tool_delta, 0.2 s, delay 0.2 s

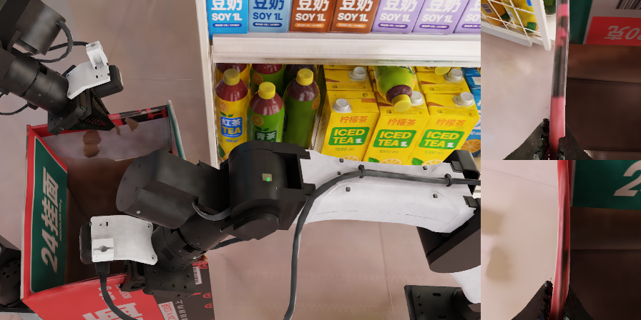R -142 534 202, -65 74 -16, -22 1 97, 9. L -223 537 477, 55 82 14, 26 -1 -97, 7. Camera 925, 0 80 60, 100 0 0

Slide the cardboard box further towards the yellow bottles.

R499502506497502500491 L500504503499505500493
